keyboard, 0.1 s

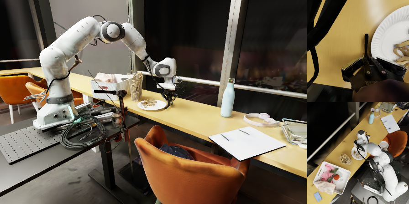R 120 440 1168, 0 100 -1, -89 0 45, 9. Camera 466, 0 34 94, 100 1 0

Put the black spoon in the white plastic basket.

> a3 r15 q1 x9
